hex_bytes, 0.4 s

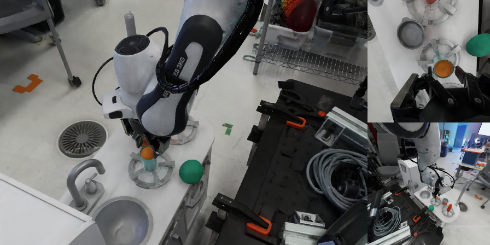R -97 724 531, 1 100 0, 82 0 -57, 56. Camera 820, 0 76 65, 100 0 0

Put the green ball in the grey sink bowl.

88C9236027088239462EF
